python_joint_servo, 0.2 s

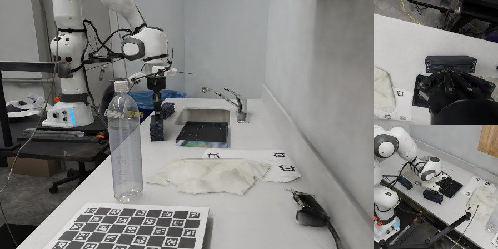R joints 10 1 -26 -154 1 156 -28, 394 -118 80, -1 0 -100, -18 98 0, 3. Camera 635 -1264 387, -10 95 -28, 99 11 -1
arm.servo_j([0.172, 0.020, -0.453, -2.691, 0.025, 2.728, -0.485])
arm.gripper.move(0.003)

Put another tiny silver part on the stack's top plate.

arm.gripper.move(0.017)
